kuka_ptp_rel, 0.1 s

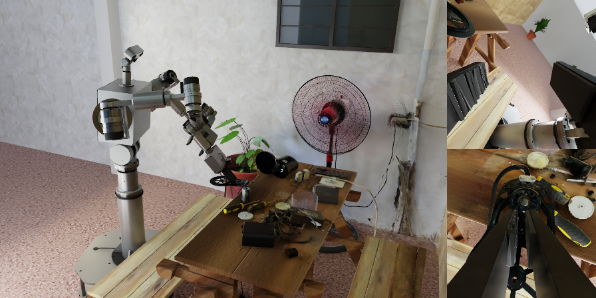R joints 13 73 -15 -93 54 73 114, 471 -150 113, 63 -1 -77, -2 -100 0, 9. L joints 48 77 -57 -106 -81 52 -9, 273 3 201, -19 -93 -33, -71 -10 70, 72. Camera 617 -1835 875, -10 93 -34, 99 11 0

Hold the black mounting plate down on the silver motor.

R: GRIP(0.0)
L: PTP_REL {A1 0.75, A2 0.18, A3 2.28, A4 0.37, A5 -1.74, A6 -6.22, A7 0.07}
